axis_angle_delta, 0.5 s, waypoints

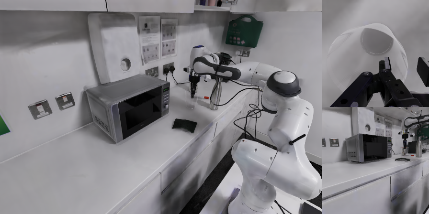R 567 -367 124, 5 -7 -100, -58 81 -8, 42. Camera 17 523 626, 60 -62 -51, -72 -70 0

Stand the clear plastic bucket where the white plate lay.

position: -0.2 0.0 0.0; gripper: 0.0
